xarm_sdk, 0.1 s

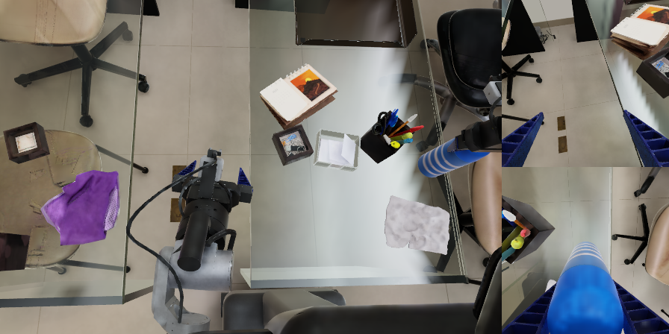R 359 -320 162, 15 0 -99, 0 -100 0, 64. L 337 223 85, 80 -12 -59, -16 -99 -1, 103. Camera 141 198 841, 25 -7 -97, -2 -100 6
right.set_servo_cartesian([359.2, -320.2, 162.4, 179.9, -8.8, -0.1])
right.set_gripper_position(529)
left.set_servo_cartesian([337.2, 223.1, 85.2, -178.6, -54.1, -10.1])
left.set_gripper_position(850)

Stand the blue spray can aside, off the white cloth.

right.set_servo_cartesian([363.0, -322.2, 156.2, 179.8, -8.9, -0.2])
right.set_gripper_position(371)
